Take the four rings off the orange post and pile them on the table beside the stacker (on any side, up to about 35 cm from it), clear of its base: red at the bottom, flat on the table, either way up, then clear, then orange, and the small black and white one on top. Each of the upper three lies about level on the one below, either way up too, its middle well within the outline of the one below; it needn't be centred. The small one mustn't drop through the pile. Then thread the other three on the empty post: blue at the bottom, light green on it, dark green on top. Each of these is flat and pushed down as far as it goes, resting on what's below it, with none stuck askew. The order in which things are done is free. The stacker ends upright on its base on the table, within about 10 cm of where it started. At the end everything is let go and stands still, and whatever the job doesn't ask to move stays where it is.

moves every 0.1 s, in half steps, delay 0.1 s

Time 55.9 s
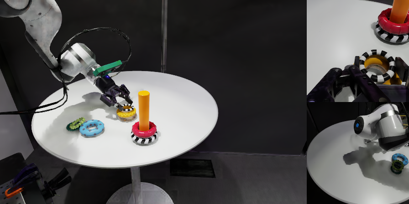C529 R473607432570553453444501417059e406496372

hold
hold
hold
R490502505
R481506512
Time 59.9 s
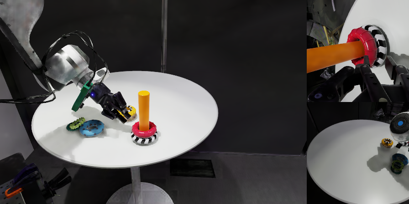C529 R475606405571560465445580525032e402476354

R496492486504496501500
R496492486504496501500
R496492486
R496494488
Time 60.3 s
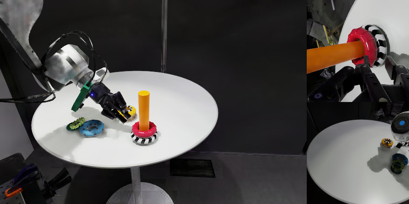C529 R475605405572561466444579525032e402475353

R496496492
R497498497
hold
R501504503
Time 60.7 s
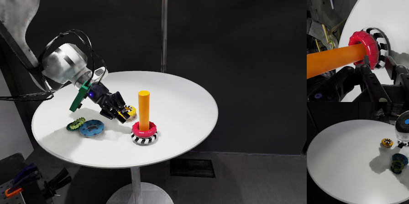C529 R475604403572562467444579525032e402473351

R501504504
R501504504
R501504504
R501504504
R501504503
R503504503
R503504503
R503504503
R503504503
R503504503
R503502503
R502500505
R501500503
